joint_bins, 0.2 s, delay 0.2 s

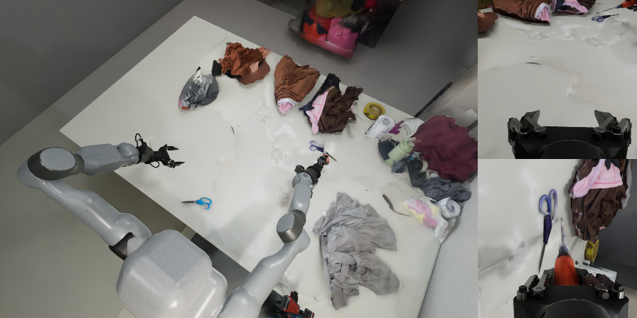R joints 22 81 -118 33 52 -20 4, 905 -227 103, 88 -15 -45, 47 13 88, 34. L joints 66 43 12 -114 -101 -15 21, 418 412 220, 66 -34 -67, -47 -89 0, 88. Camera 120 -162 1367, 36 25 -90, 57 -82 0

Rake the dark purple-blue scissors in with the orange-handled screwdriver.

126 128 128 125 128 129 128 0 128 128 128 128 128 128 128 255
